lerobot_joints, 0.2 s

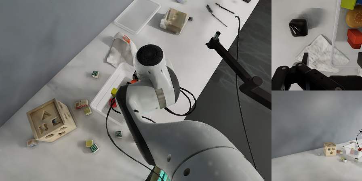R joints -21 -3 -34 -131 -11 139 47, 297 -465 170, 1 -19 -98, 100 -7 2, 87. Camera 228 -170 845, 16 -34 -93, -91 -42 0
{"j1.pos": -21.1, "j2.pos": -2.7, "j3.pos": -34.4, "j4.pos": -131.2, "j5.pos": -10.9, "j6.pos": 138.5, "j7.pos": 47.0, "grip.pos": 100}

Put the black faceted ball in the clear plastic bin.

{"j1.pos": -24.0, "j2.pos": -6.6, "j3.pos": -38.4, "j4.pos": -142.6, "j5.pos": -12.0, "j6.pos": 146.7, "j7.pos": 36.9, "grip.pos": 100}
